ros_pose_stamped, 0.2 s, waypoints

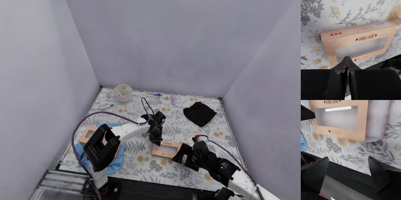R 163 -106 84, 41 46 -79, -7 -84 -53, 84. L 256 14 62, 8 -36 -93, -6 -93 36, 0. Camera -42 64 805, 66 4 -75, 10 -99 3
right_pose: {position: {x: 0.1628, y: -0.1058, z: 0.0838}, orientation: {x: -0.941, y: 0.093, z: -0.191, w: 0.264}}
right_gripper: {position: 0.0839}
left_pose: {position: {x: 0.2555, y: 0.0142, z: 0.0619}, orientation: {x: 0.982, y: -0.024, z: 0.044, w: 0.182}}
left_gripper: {position: 0.0000}

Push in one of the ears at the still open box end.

right_pose: {position: {x: 0.1628, y: -0.1055, z: 0.0754}, orientation: {x: -0.942, y: 0.092, z: -0.193, w: 0.259}}
right_gripper: {position: 0.0843}
left_pose: {position: {x: 0.2569, y: 0.0155, z: 0.0595}, orientation: {x: 0.980, y: -0.031, z: 0.044, w: 0.191}}
